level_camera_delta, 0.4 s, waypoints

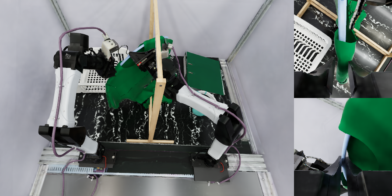R -57 516 523, -58 -16 80, 22 91 34, 8. L -142 570 468, 67 59 44, 58 -5 -81, 25. Camera 918, 1 87 50, 100 -2 0

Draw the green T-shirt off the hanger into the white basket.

R497524500493498493492 L502495502504502498476
